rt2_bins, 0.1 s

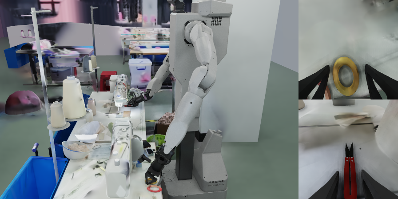R 442 -356 13, 86 -19 -48, -21 -98 1, 37. L 409 709 -4, 38 -21 -90, -50 -87 -1, 62. Base. Camera 582 1871 879, -14 -93 -34, -99 15 0

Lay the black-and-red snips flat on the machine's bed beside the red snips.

0 128 128 128 128 128 128 147 126 129 128 128 128 128 76 128 128 128
